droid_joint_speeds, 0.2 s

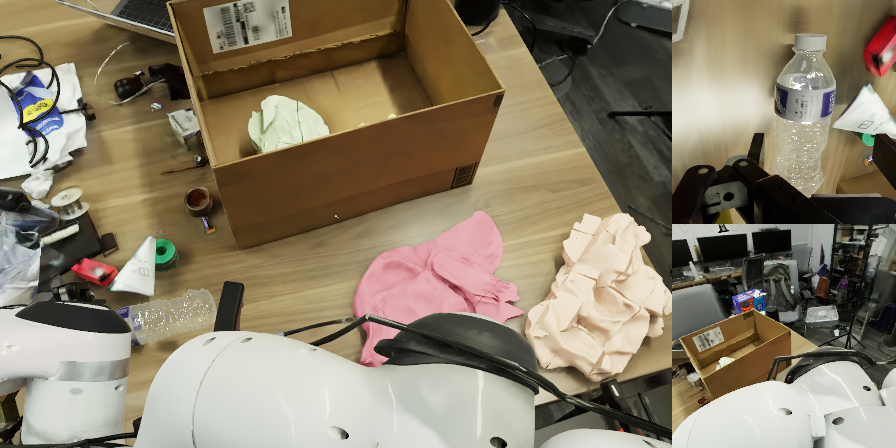R joints 66 57 -12 -68 -19 128 159, 479 619 129, 38 -14 -91, 92 6 38, 77. Camera 92 371 997, 48 -12 -87, -25 -97 0

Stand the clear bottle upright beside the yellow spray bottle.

[0.00, 0.08, -0.02, 0.06, 0.04, -0.01, -0.01, 0.07]
